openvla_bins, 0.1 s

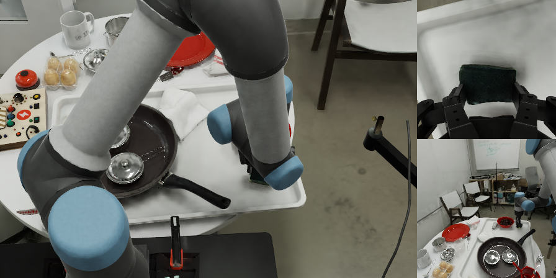R 140 79 1276, -1 66 75, -99 -8 6, 54. Camera 1084, 0 -63 -77

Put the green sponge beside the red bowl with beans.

128 129 129 128 128 128 46
